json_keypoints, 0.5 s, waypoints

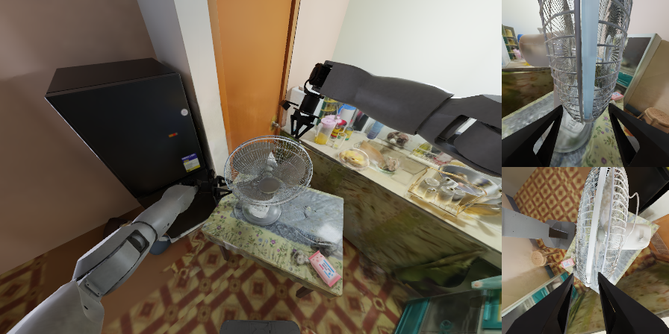R 698 -116 603, -28 30 -91, 96 12 -25, 38. L 665 171 302, 6 -100 -4, -99 -6 14, 73. Base. Camera 155 60 949, 71 0 -70, 1 -100 0
{"right": {"points": [731.9, -152.0, 712.8, 670.2, -119.2, 610.9, 726.2, -112.1, 596.0]}, "left": {"points": [658.2, 290.5, 306.6, 619.2, 167.9, 308.3, 710.7, 173.6, 295.2]}, "base": [0.0, 0.0, 0.000]}

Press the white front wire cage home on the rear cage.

{"right": {"points": [733.3, -214.8, 678.2, 651.5, -169.8, 585.0, 758.0, -160.0, 560.7]}, "left": {"points": [659.8, 290.8, 307.2, 640.1, 169.6, 305.6, 691.4, 172.5, 298.0]}, "base": [0.0, -0.1, -0.001]}
